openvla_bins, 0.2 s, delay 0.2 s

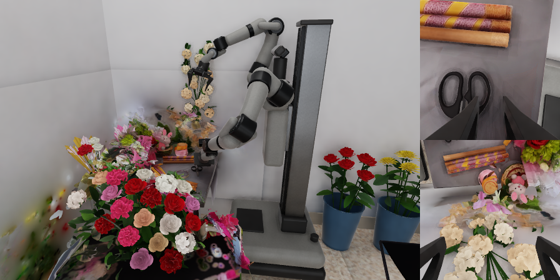R -67 -291 1389, -29 89 36, -95 -32 2, 89. L -38 131 1374, -9 43 90, 99 -4 11, 23. Camera 631, 0 -94 -34

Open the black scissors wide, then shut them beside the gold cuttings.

128 128 128 128 128 128 253 128 128 130 128 128 128 63
